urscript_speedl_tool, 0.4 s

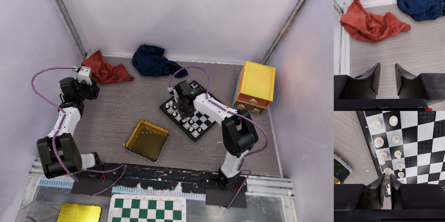R 100 922 490, -16 94 29, 85 -1 52, 12. L -348 826 598, 20 41 89, 97 0 -23, 32. Camera 991, 1 87 49, 100 -1 0

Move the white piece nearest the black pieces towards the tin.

speedl(in_tool([-0.014, 0.002, 0.024, 0.00, -0.01, 0.01]), a=5) # right
rq_move(255) # right
speedl(in_tool([0.000, 0.000, 0.000, 0.00, 0.00, 0.00]), a=5) # left
rq_move(161) # left
